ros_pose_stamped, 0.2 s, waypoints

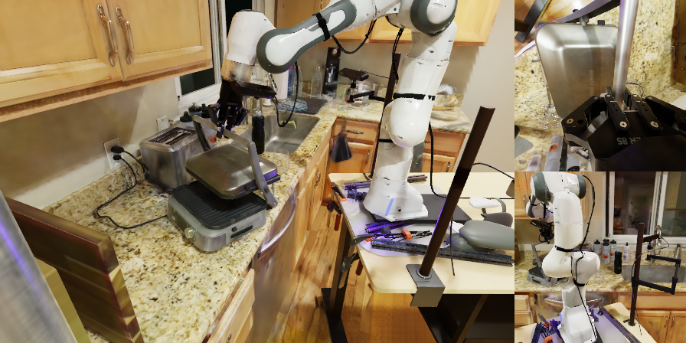R 577 71 322, 25 8 -96, 72 65 24, 21. Camera 455 896 639, 2 -88 -48, -100 -2 0
pose: {position: {x: 0.5773, y: 0.0705, z: 0.3224}, orientation: {x: 0.411, y: 0.902, z: 0.089, w: 0.100}}
gripper: {position: 0.0212}

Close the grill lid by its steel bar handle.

pose: {position: {x: 0.6263, y: 0.1215, z: 0.2824}, orientation: {x: 0.414, y: 0.905, z: 0.063, w: 0.076}}
gripper: {position: 0.0000}
